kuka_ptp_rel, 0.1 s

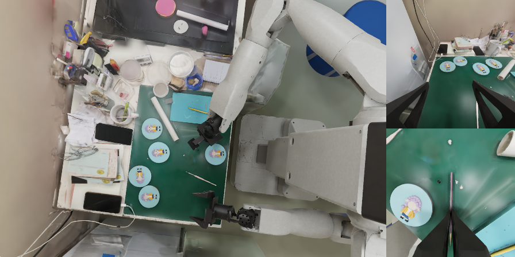R joints -55 -44 97 108 -97 -45 -35, 424 -49 14, 12 24 -96, 68 -73 -10, 4. L joints -31 3 2 -127 4 25 0, 452 232 152, 95 -2 -32, -2 -100 1, 89. Camera 483 -13 1214, 0 -6 -100, -99 -11 0

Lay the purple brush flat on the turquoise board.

R: PTP_REL {A1 -0.33, A2 -0.34, A3 -0.21, A4 0.66, A5 -0.80, A6 -0.27, A7 -0.78}
R: GRIP(1.3)
